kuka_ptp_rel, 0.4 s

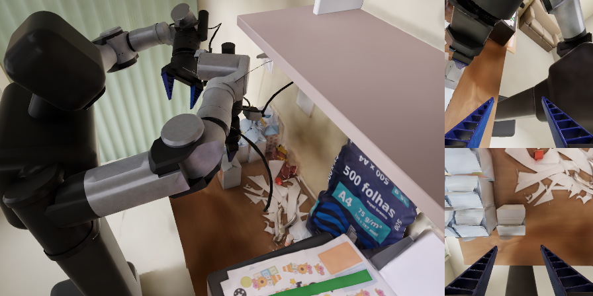R joints -110 -34 70 -68 -100 95 -29, 422 -13 167, 8 1 -100, 2 -100 -1, 70. L joints -67 70 -32 -81 145 95 116, 326 117 289, -31 -85 -43, -77 -4 64, 79. Camera 189 -627 816, 24 68 -69, 94 -34 0

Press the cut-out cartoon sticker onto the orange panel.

END
